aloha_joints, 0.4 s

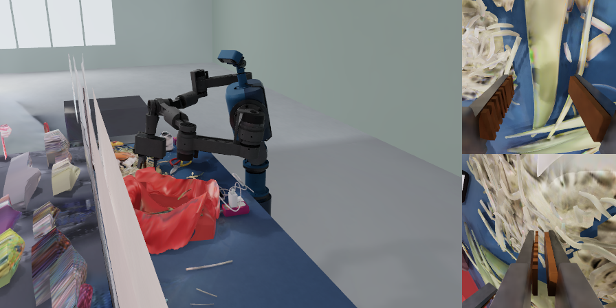R joints 6 102 -44 -90 -53 -105, 555 38 41, 25 50 -83, -28 -78 -56, 5. L joints -18 94 -57 -92 90 46, 492 117 62, 9 -3 -100, -95 29 -10, 42. Base. Head 30 58. Camera 116 2013 822, 0 -94 -34, -100 0 0
[-0.321, 1.636, -0.993, -1.610, 1.563, 0.809, 0.62, 0.097, 1.778, -0.763, -1.563, -0.924, -1.832, 0.07, 0.000, 0.000, 0.000, 0.526, 1.009]

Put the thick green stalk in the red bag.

[-0.280, 1.579, -1.042, -1.574, 1.533, 0.811, 0.61, 0.097, 1.778, -0.763, -1.563, -0.924, -1.832, 0.07, 0.000, 0.000, 0.000, 0.525, 1.009]
